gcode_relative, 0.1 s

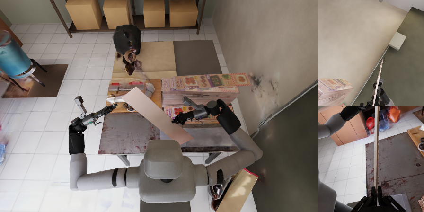R 333 -60 280, -9 89 -45, 95 -6 -32, 2. L 390 296 384, 28 -90 33, -83 -5 56, 33. Camera -122 25 1222, 52 0 -86, -2 -100 -2

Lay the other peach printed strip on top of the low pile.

T1 G91 G1 X7.1 Y-22.3 Z3.3 A-2.7 B-5.7 C-1.4 S0.0
T2 G91 G1 X0.1 Y-1.1 Z0.3 A0.0 B0.0 C0.0 S34.1
